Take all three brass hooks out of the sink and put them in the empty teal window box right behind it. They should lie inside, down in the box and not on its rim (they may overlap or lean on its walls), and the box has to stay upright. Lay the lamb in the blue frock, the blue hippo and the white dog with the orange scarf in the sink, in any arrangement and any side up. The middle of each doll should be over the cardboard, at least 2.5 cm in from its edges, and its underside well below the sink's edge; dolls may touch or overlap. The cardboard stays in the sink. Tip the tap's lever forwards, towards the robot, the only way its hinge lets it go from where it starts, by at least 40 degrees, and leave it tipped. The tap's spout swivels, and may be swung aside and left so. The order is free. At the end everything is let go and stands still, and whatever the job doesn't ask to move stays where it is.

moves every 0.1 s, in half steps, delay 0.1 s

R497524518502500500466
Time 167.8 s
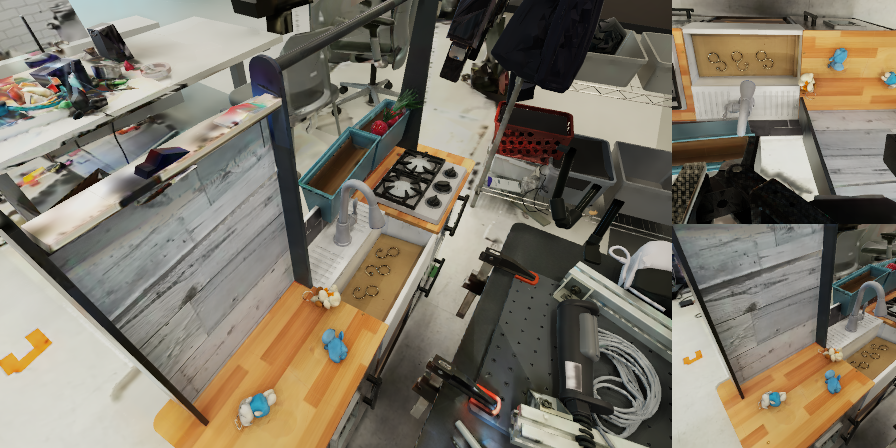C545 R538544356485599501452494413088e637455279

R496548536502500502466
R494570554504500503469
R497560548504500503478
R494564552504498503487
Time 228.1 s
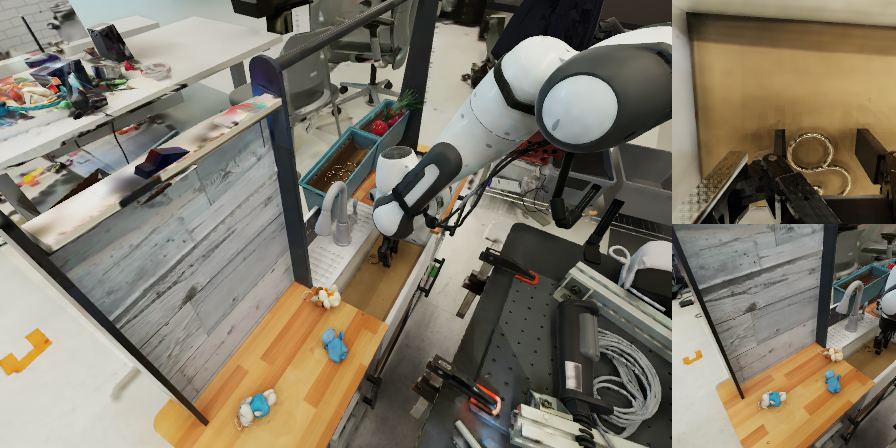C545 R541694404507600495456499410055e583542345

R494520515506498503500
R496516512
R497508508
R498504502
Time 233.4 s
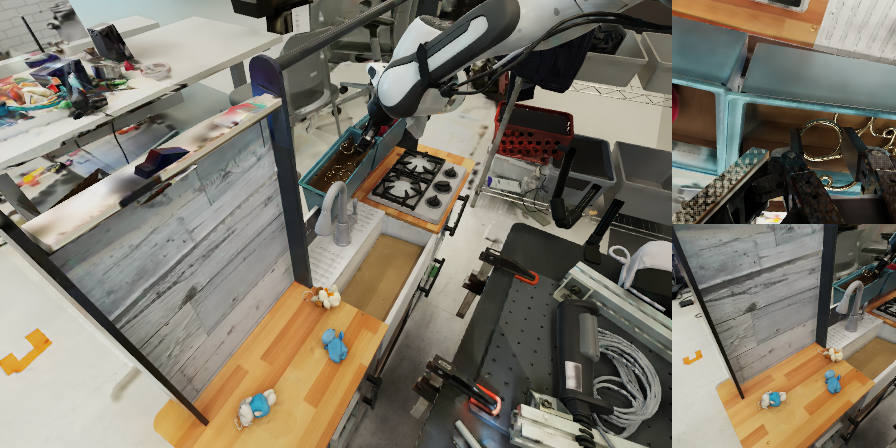C545 R517629445465591520468509406035e600514352

R491500503503492496490
R491502503503494496490
R493504503503494496490
R493500503505494497490
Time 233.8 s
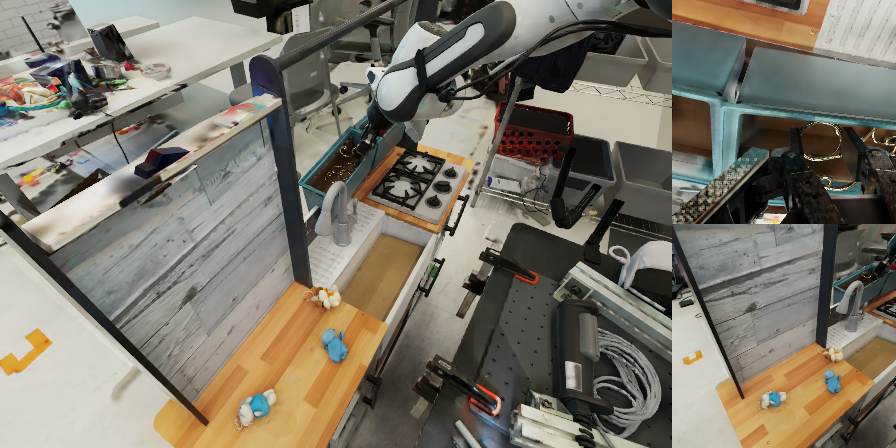C545 R517632445465592520468508406035e600516352

R491494503505494497490
R491488503505492497490
R491484503505492497490
R491482503505492497490
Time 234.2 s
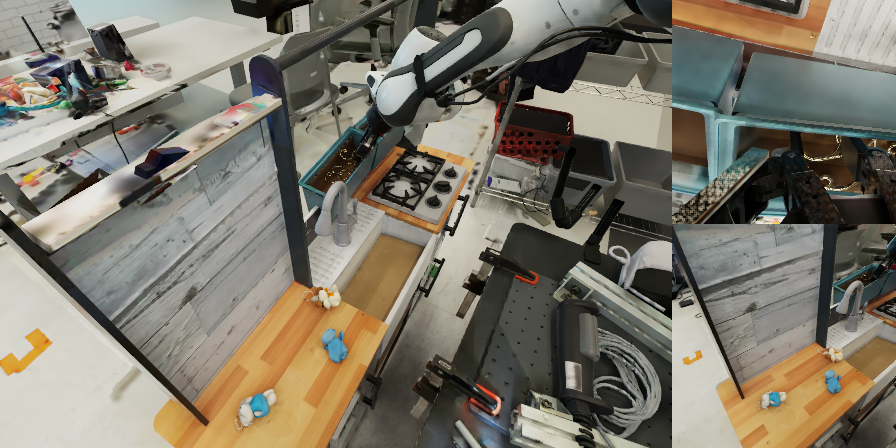C545 R517633445465592520468508406035e599518352

R493482503505494497490
R494484501502494498490
R496488497
R501490496
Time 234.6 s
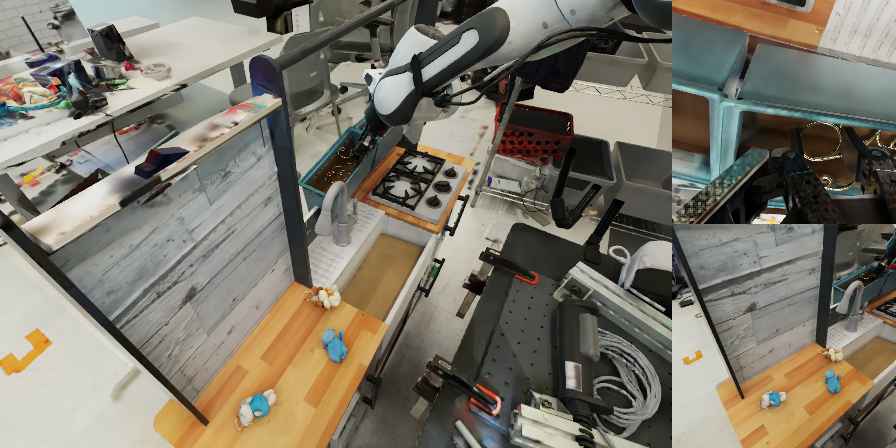C545 R515632446465591521471511405035e598518352

R505494495
R507496495
R505496493
R505498493
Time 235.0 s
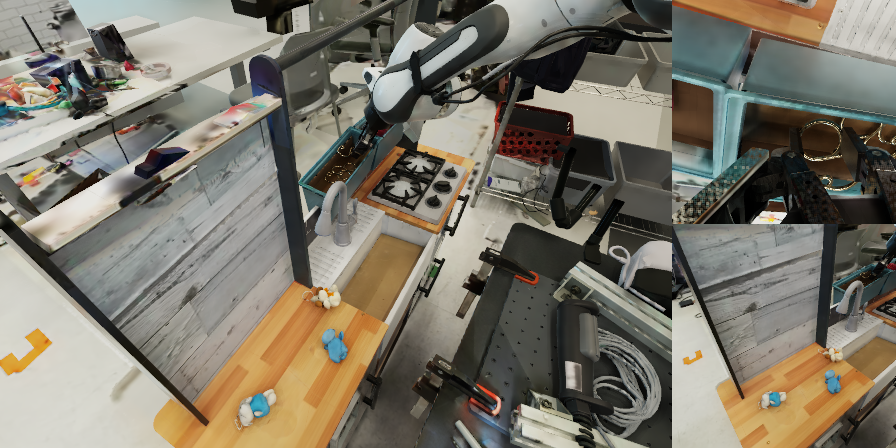C545 R515631447465591522471511405035e598517352

R504500490
R503500492
R503500492
R503500496
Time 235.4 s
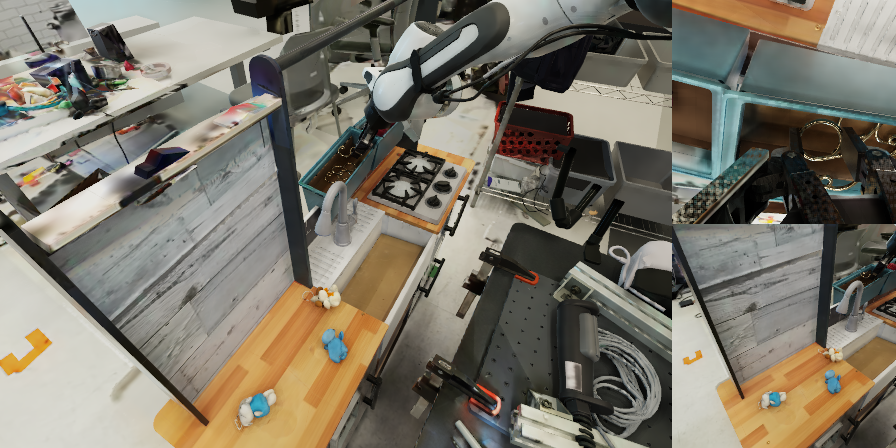C545 R515631446465592521471511405035e598517352

hold
hold
hold
hold
R502494500500502500520
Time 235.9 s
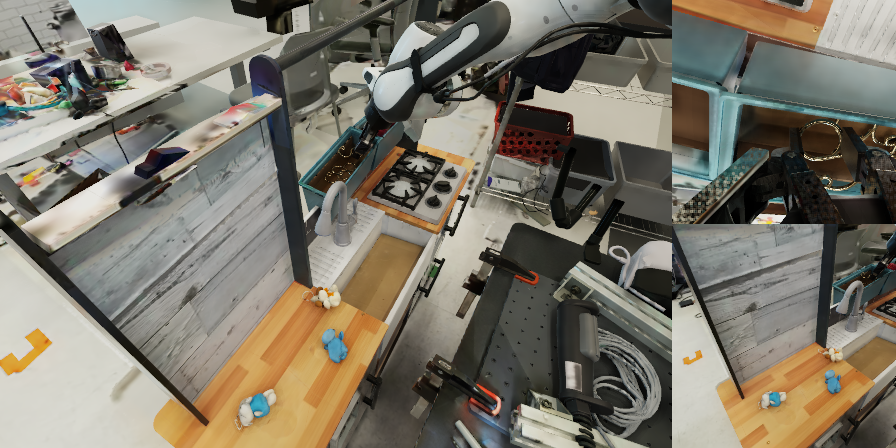C545 R516631446466592520471510405035e598516352

R502486500500502500520
R511456492502498500520
R519430481504492499513
R528436466510480498505
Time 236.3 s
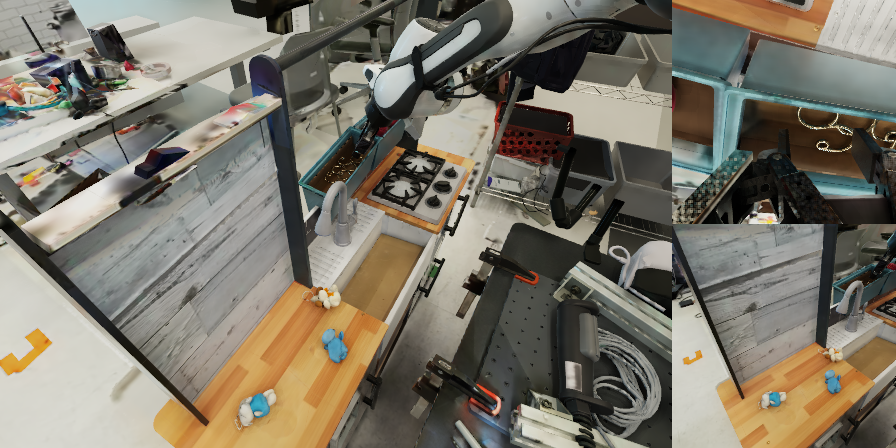C545 R516628446466592521472511405055e599513351

R532450452517466497500
R531474442523458495500
R530492440527454496500
R526500439531454495500
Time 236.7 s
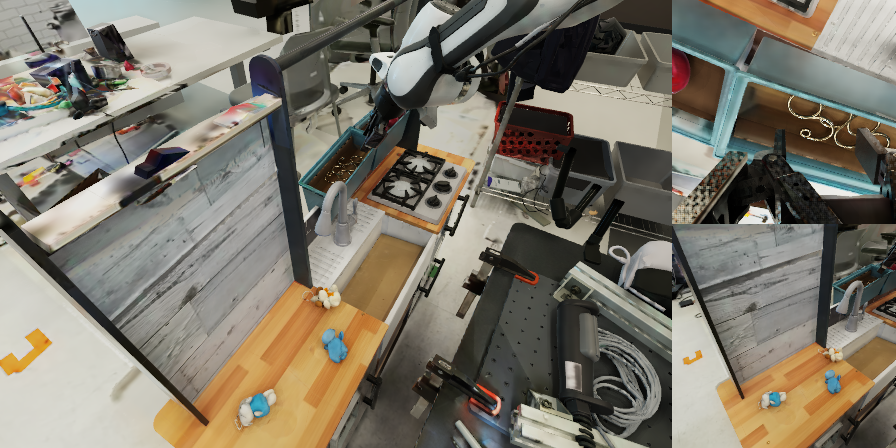C545 R521622440465591522490520402055e604503349

R523498441531454497500
R519494442531452495500
R519490444531452495500
R516488448531452495500
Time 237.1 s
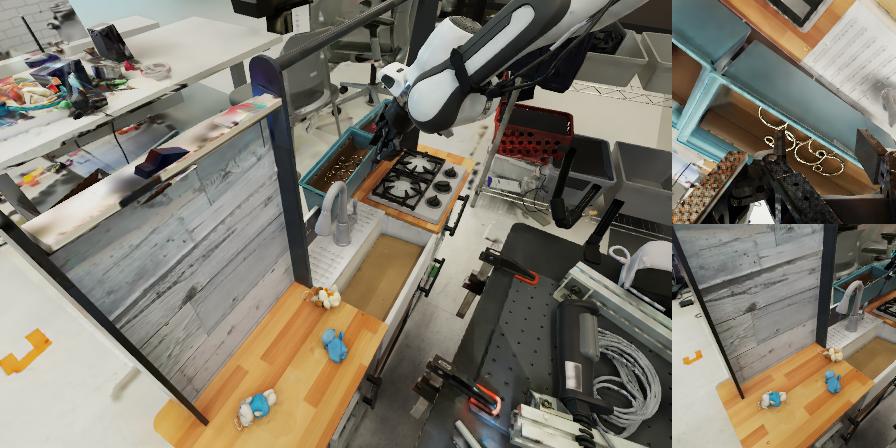C545 R526624431463589526513533406055e608498348

R514488448533452495500
R504498448533454495500
R498506449533454495500
R483526451533454495500
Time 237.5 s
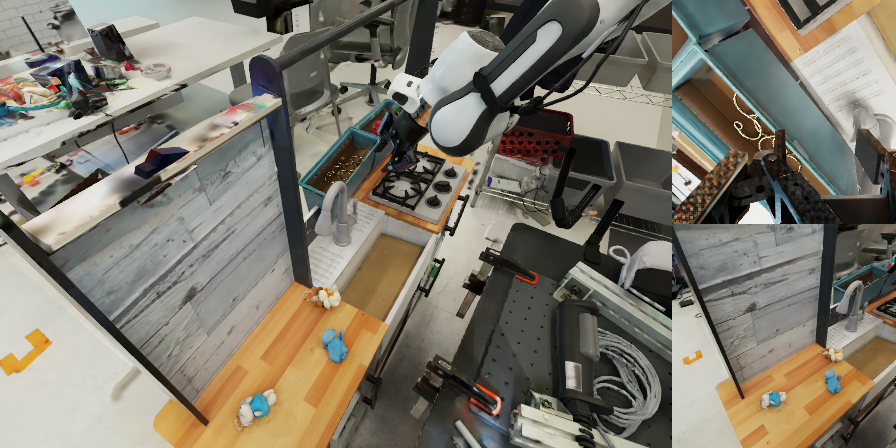C545 R530625424461587530535544417055e608496346

R467540450533454493500
R451554454531456493500
R435566460531458495500
R432564469527464498500
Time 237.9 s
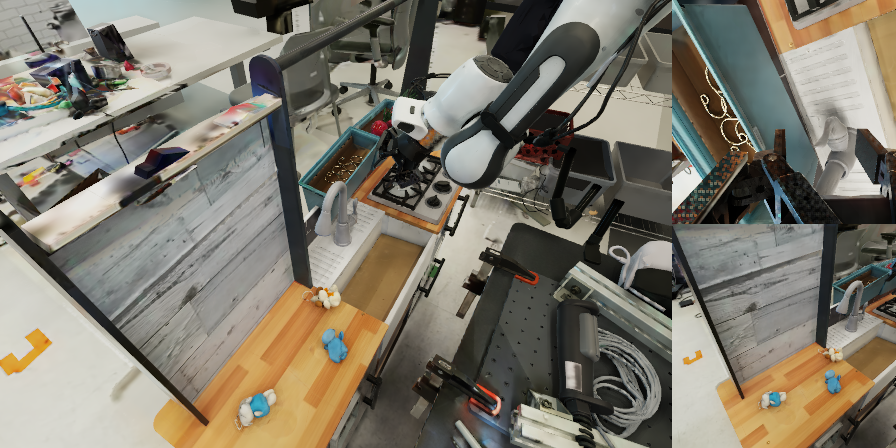C545 R528631416460586533554551433055e602497345

R435570478522468499500
R439568490520474501500
R441564499518476503500
R449548504516482504500
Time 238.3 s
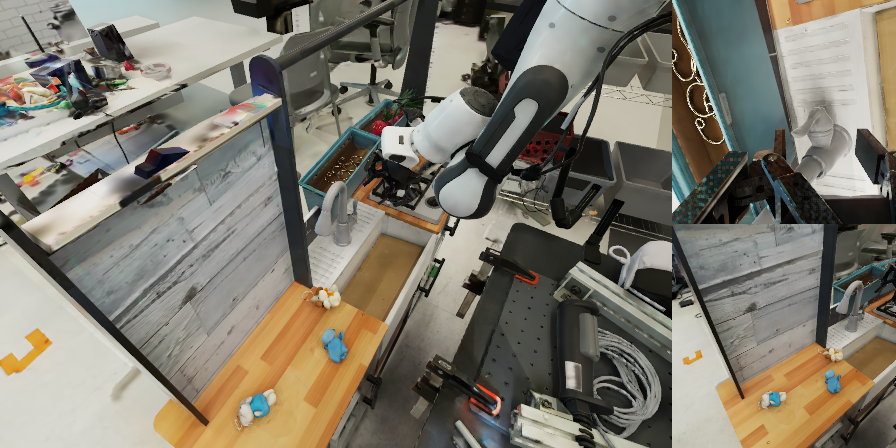C545 R524640412460585535564553444055e593503343

R452544509511488506500
R455538513509492507500
R457536514507494507500
R460532512507494507500
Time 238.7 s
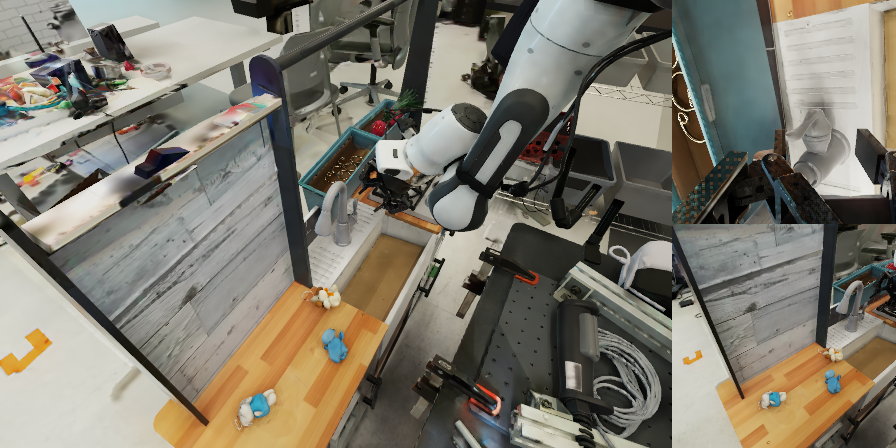C545 R522645412459584536566554448055e589508344

R460532510507494507500
R460530508505494509500
R460530508505494509500e492550513
R461530506505496509500
